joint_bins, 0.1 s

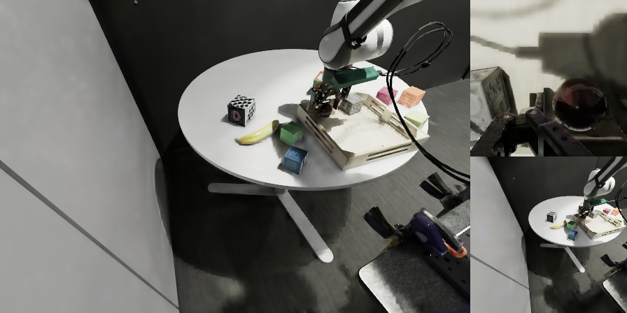R joints 1 43 -5 -101 6 143 5, 652 -44 37, 0 -1 -100, 18 98 -1, 68. Camera 146 532 534, 65 -26 -71, -43 -90 -7

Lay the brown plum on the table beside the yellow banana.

128 128 128 128 127 127 129 81
